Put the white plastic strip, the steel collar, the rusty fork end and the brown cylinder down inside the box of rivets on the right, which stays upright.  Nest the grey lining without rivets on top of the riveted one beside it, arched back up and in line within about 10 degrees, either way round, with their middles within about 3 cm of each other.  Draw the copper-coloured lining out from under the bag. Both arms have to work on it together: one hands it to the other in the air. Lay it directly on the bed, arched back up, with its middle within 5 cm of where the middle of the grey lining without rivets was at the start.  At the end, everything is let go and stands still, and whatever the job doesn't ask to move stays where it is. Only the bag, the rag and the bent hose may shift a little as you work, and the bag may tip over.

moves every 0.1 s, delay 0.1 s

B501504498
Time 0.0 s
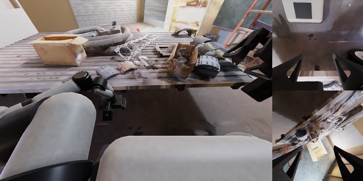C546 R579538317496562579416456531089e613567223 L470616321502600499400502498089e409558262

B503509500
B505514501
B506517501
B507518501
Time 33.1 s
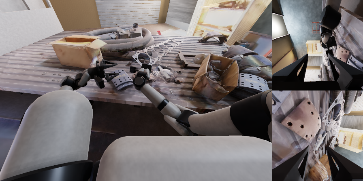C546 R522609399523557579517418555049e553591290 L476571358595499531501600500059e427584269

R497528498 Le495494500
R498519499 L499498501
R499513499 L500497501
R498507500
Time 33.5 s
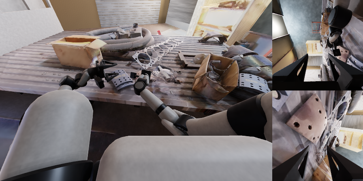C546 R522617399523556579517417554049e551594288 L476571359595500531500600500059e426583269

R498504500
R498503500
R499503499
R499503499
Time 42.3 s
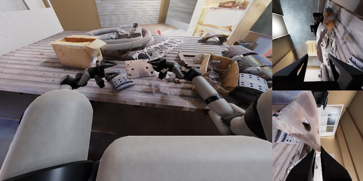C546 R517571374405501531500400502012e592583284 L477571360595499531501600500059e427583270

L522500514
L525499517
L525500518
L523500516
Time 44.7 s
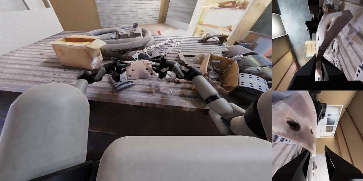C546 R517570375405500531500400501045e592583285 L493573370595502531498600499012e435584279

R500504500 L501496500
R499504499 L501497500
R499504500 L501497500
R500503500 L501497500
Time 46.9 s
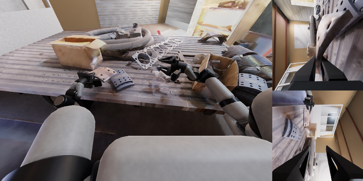C546 R531570370405501532499400501046e600581278 L424597380514518597501598481012e442603251

L448518507498476502490
L458523506498481502490
L470524507499487502490
L485522507501493502490
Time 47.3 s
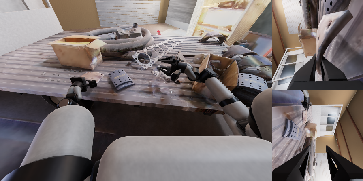C546 R531570370405501532499400501046e601581278 L405608381486523596505597478012e446605253

L492522506501496502490
L498519504
L498516503
L499508504
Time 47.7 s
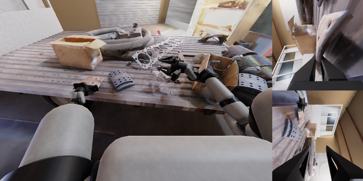C546 R531570370405501532499400501046e601581278 L404620381482524595506597477012e447605255

L501503505
L502500504
L502499503
L502499502
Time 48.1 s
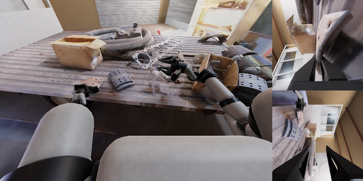C546 R531570370405501532499400501046e601581278 L403621382482522596505598479012e447605256

L502499502
L502499502
L502499502
L501498502
L500498501
hold
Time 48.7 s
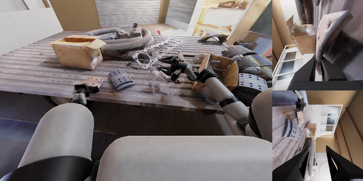C546 R531570370405501532499400501046e601580278 L404621383482522596504598479012e447605256

hold
hold
R502500498499498498500 L499501501498500500514
R504500496499497496500 L499503501495500499500
R510501492496495490500 L499508502490500498522
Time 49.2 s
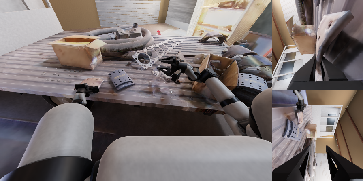C546 R533569369405502530498400501046e603577278 L404621383482524596504597477023e446604256

R514502488494493484500 L500512501487500498511
R521502484493492478500 L499513501484500497519
R525501482493491476500 L499513501482499496514
R527502479493491474500 L499511502480499496514
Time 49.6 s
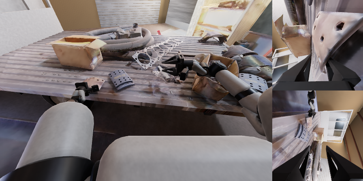C546 R538571361406529517473404510046e610562279 L403625384484543589508590458047e444603259

R528502479493493473500 L500510502479500496507
R528501477494494473505 L500509502481500497508
R529500477494495473505 L500510501482500497500
R529501476495496472505 L501511497486500497500
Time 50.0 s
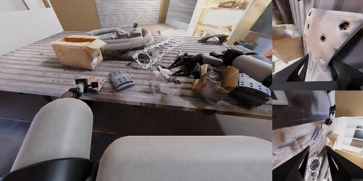C546 R548573352421562503439422515050e615542277 L403627385486565575511576436057e442600263

R529501474496497472500e505463484 L501508494491500498500
R528500472497498472500e506467479 L503508485495499498500
R526503471497500472500 L504508478497499499500
R527505470499502471505 L505508474
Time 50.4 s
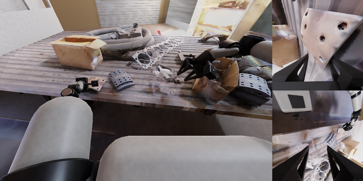C546 R559575340451587496414452516051e617527269 L404625383487568572511573433058e441599262

R527503471500503471505 L503512470496499498500
R526503473501503474506 L503498476496499498500
R524504476502503477500 L503487481496499498500
R520503480502503481500 L505473485497501499494
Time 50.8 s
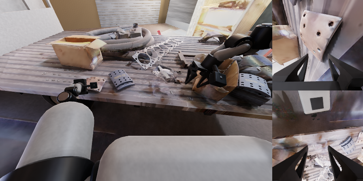C546 R568577329483599498403483518058e618517260 L406620376487569571512572432058e441602256

R516502484501503484500 L506463486497503499494
R512501490501502489500 L515470489496510499485
R508501493501501492500 L525480492496516500489
R505500497500501495500 L533491496497522500481
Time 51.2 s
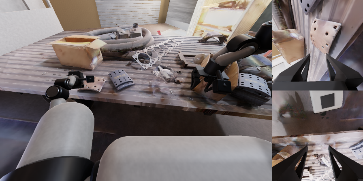C546 R572578324498600500402498520058e617512254 L411604374496569572503572431039e438599256

R503500499 L538498499497526500488e480485499
L533503499496524500480e479483503
L529506499497522501488
L525506499497518500487
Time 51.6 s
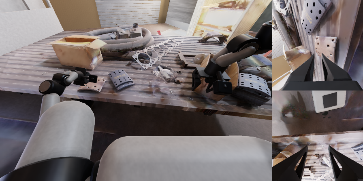C546 R572578324500600500402500520058e617512254 L427600374521569569478572434012e431594257

L518506499497513499495
L511506499498509500500
L506508498498506500500
L502509497497502499500
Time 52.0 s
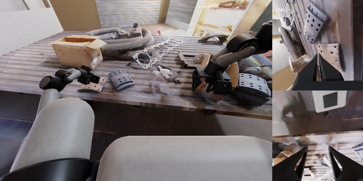C546 R573578324501600500402501520058e617512254 L433599375531570565468572438004e429591260

L500509497
L499509497
L499510497
L499510496
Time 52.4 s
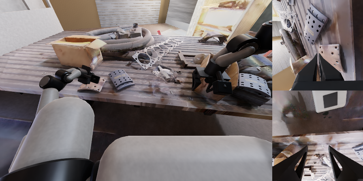C546 R573578324501600500402501520058e617512254 L433599375532569564467572439004e428590260

L498510496
L498508497
L499507498
L500505498
L499503499
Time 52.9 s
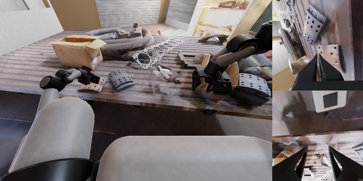C546 R573578324501600500402501520058e617512254 L433600375532570563468571437004e428590260

hold
hold
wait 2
Re493491498
Re484481497
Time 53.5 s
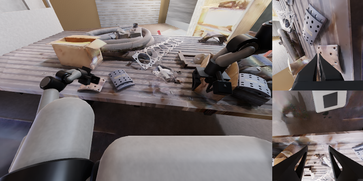C546 R572580322500600497402501521058e616510254 L433601375532570563468571437004e428590260

R500493507504499500500e478473498
R499484512506498499500e474468498
R500489510505498499500
R505495510503499498500
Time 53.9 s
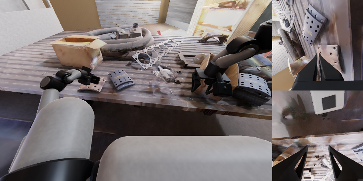C546 R571579322499600498402500521058e611505253 L433601375532570563468571437004e428590260

R506497508e489488502
R504500504e489488501
R503498504
R504497505
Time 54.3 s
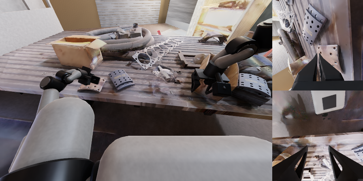C546 R571579323499600498402500520058e610503253 L433601375532570563468571437004e428590260

R506499504
R505500501
R503499499
R502499500
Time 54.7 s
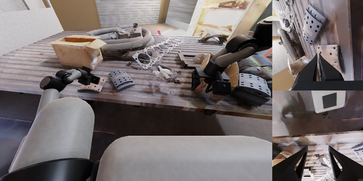C546 R572578324500600500402500520058e609502254 L433601375532570563468571437004e428590260

hold
hold
hold
hold
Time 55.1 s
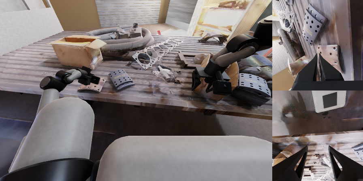C546 R572578324500600500402500520058e608502254 L433601375532570563468571437004e428590260

hold
B505499501
B510497502
B514495503
B517493503
B518492503
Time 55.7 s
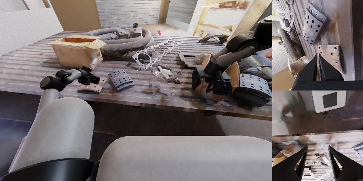C546 R574577326500600500402500521058e610501256 L435600378532571563468571437004e430589263

B518491503
B518491503
B518491503
B517491503
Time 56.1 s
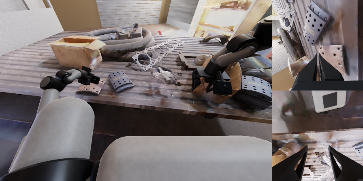C546 R572577324500600500402500521058e608500254 L433599376532571563468571437004e428589261

B517491503
B517491503
B517491503
B518491503
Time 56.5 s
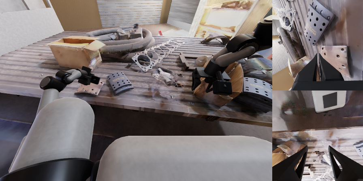C546 R571576324500600500402500521058e606500253 L432599375532571563468571437004e426589260

B518491503
B518492503
B518492503
B517492503
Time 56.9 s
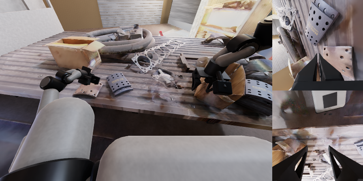C546 R576577324500600500402500520058e611500254 L436600375532571563468571437004e431589260

B517491503
B517491503
B517491503
B518491503
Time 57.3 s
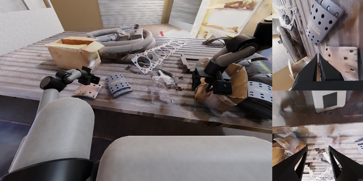C546 R573576326500600500402500520058e610500256 L434599376532571563469571437004e430589261

B518491503
B518491503
B517491503
B517491503
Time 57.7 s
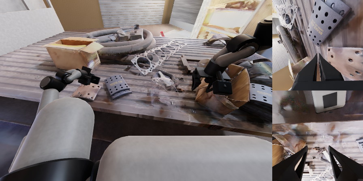C545 R567572327500600500402500521058e603496256 L428595378532571563468571437004e423584263

B517492503
B517492503
B518492503
B518491503
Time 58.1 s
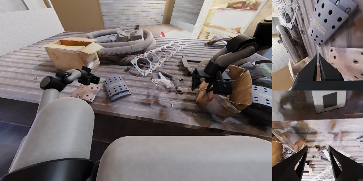C546 R576578324500600500402500521058e612501254 L437601376532571563468571437004e432590261

B518491503
B518491503
B517491503
B517491503
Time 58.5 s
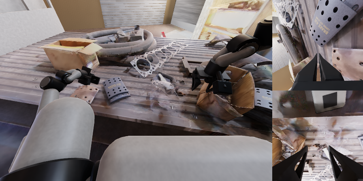C546 R571578330500600500402500521058e606502259 L432601382533571563468571437004e426591267

B517491503
B517491503
B518491503
B518491503
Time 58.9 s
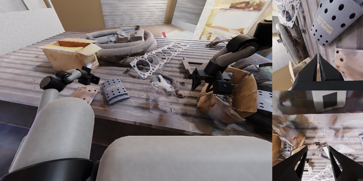C546 R571574320500600500402500521058e606497249 L432597372533571563468571437004e426586257

B518491503
B517491503
B517492503
B517492503
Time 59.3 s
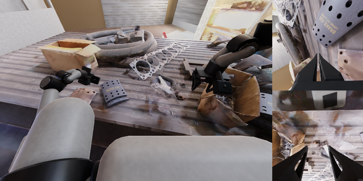C546 R577575323500600500402500520058e612498253 L437598374532571563468571437004e432587260

B517492503
B518491503
B518491503
B518491503
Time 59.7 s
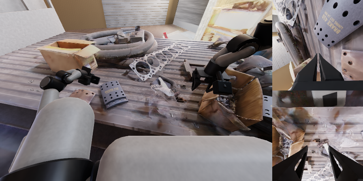C545 R573576328500600500402500520058e609500257 L433599378532571563469571437004e429588263

B517491503
B517491503
B517491503
B517491503
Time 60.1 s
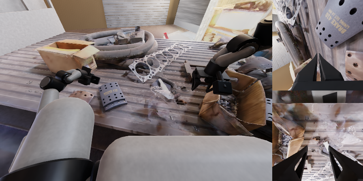C546 R575577328500600500402500522058e610500257 L436600381533571563468571437004e430589266

B518491503
B518491503
B518491503
B517492503
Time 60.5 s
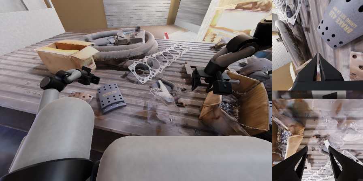C544 R571573334500600500402500520058e607497263 L432596384532571563469571437004e427585269

B517492503
B517492503
B517491503
B517491503
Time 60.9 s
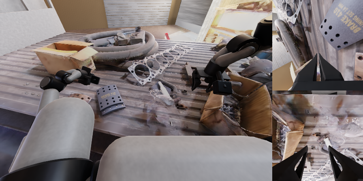C546 R574579328500600500402500521058e609502257 L435602379532571563468571437004e430591264

B518491503
B518491503
B518491503
B517491503
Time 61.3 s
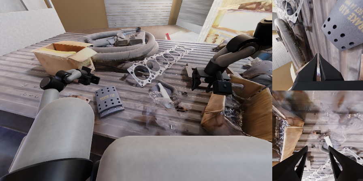C546 R571576324500600500402500521058e607499254 L432599375532571563468571437004e427588260

B517491503
B517491503
B517491503
B517491503
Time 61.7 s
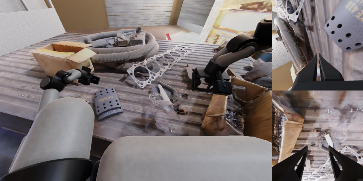C546 R574577325500600500402500521058e609500254 L434600376532571563468571437004e429589261

B518491503
B518491503
B518492503
B517492503
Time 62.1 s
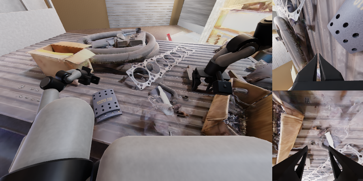C546 R572576324500600500403500522058e606500253 L433599378533571563467571438004e426588263

B517492503
B517491503
B517491503
B513493502
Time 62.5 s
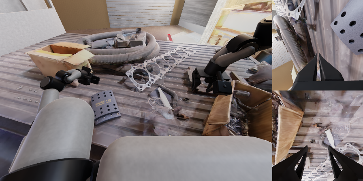C546 R573579322500600500402500522058e608502251 L435602374533571563467571437004e428591259

B508495501
B504497501
hold
hold
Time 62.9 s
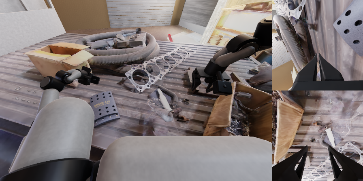C546 R573577321500600500402500521058e608500250 L434599373533571563468571437004e428589258

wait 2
L500505499498500502500
L500511498496500503500
L501524497490500506500
L500534496485499508500
L499538495483499509500
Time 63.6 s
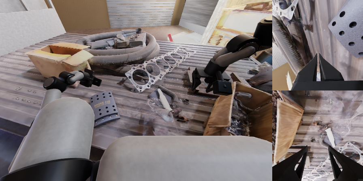C546 R573577321500600500402500521058e608500250 L435610372528580553463559428004e428588260

L497535496484499509500
L497532499489499507500
L498529500494499504500
L500520498
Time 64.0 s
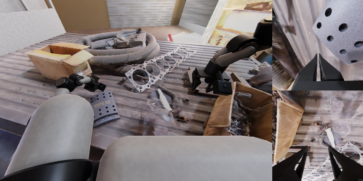C546 R573577321500600500402500521058e608500250 L434624370518591537459541419004e428587262

L504512496
L506505494
L506503491
L505499491e497502488
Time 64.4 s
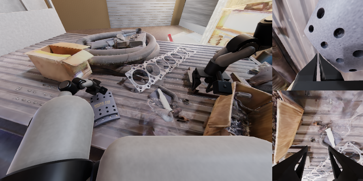C546 R573577321500600500402500521058e608500250 L436628367518591537459542419004e428588260

L505500490
L505501488
L506502488
L506503489
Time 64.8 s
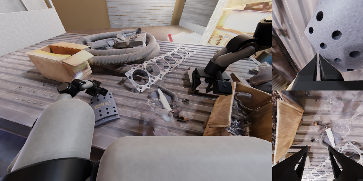C546 R573577321500600500402500521058e608500250 L437627364518590539459543419004e428589256

L505503490
L503503492
L502503495
L499499500
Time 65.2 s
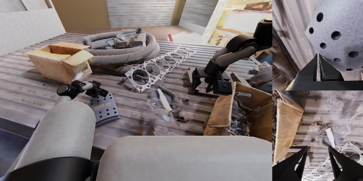C546 R573577321500600500402500521058e608500250 L438626362518590539459543420004e428590254

L497494504500500499500
L494478506506501497500
L490462508512501495500
L487453509516500493500
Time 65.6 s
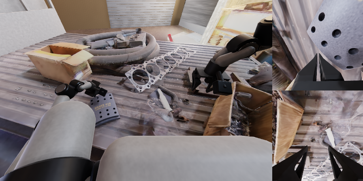C546 R573577321500600500402500521058e608500250 L435619364522587544461550422004e427590254

L492453508516501492500
L494464505513501493500
L495470505512500494500
L497480503508500495500
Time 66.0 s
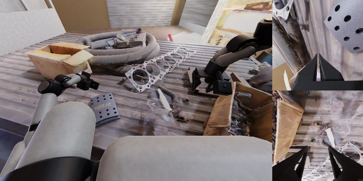C546 R573577321500600500402500521058e608500250 L431602367530574561466568434004e426589253

L499488501505500496500e497498497
L501494501503500498500e497497498
hold
hold
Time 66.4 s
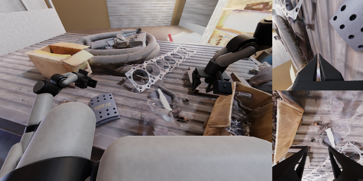C546 R573577321500600500402500521058e608500250 L431600367532571563468570436004e426589252

hold
hold
R502500503500503500500
R504501506500505500500
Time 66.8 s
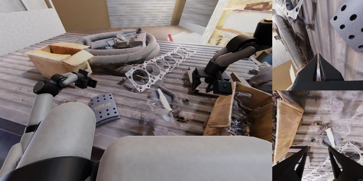C546 R573576321500600500402500522058e608500251 L431600367532571563468571437004e426589252

R510503515500512500500
R514504520500517500500
R520509525500522500500
R521513527499525500500
